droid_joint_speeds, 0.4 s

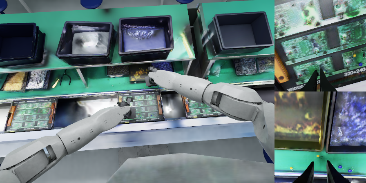R joints -42 -21 82 55 -103 -31 -39, 595 -90 34, 22 0 -98, 2 -100 1, 19. L joints 22 36 -72 -86 92 40 -43, 376 91 29, 5 -11 -99, -27 -96 9, 5. Torso joints -44. Base. Head -6 68. Camera 166 53 944, 38 -3 -92, -9 -100 0

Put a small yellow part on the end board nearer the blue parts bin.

[0.00, 0.01, 0.00, 0.00, 0.00, 0.00, 0.00, 0.78, 0.01, 0.00, 0.00, 0.01, -0.01, 0.00, 0.00, 1.00, 0.000, 0.000, 0.000, 0.000, 0.00, 0.00]
